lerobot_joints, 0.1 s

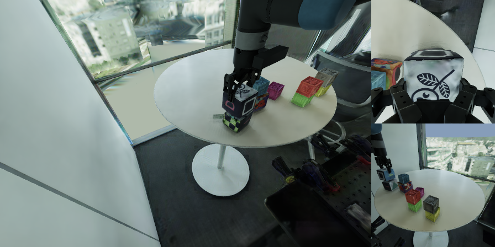R joints -170 -85 111 -116 -90 183, 460 217 150, -1 0 -100, -13 99 0, 70. Camera 151 532 460, 65 -23 -72, -42 -90 -10
{"j1.pos": -170.1, "j2.pos": -84.6, "j3.pos": 110.7, "j4.pos": -115.9, "j5.pos": -89.8, "j6.pos": 182.6, "grip.pos": 83}

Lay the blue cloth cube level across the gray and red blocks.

{"j1.pos": -173.6, "j2.pos": -89.8, "j3.pos": 106.6, "j4.pos": -106.8, "j5.pos": -89.8, "j6.pos": 179.6, "grip.pos": 36}
